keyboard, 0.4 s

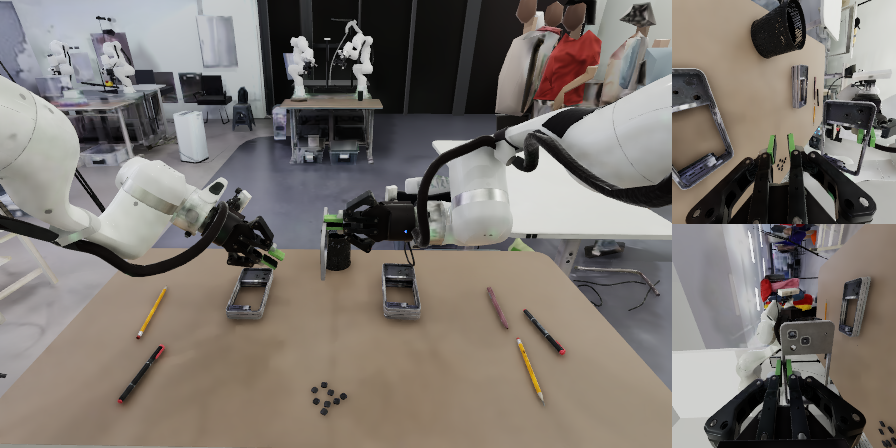R -11 346 675, -100 0 2, 0 100 0, 5. L -134 454 708, 81 59 -1, 59 -81 -1, 18. Camera 585, 0 46 89, 100 0 0

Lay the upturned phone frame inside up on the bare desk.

R> x5 L> d39 r18 s18 k1 l20 x1
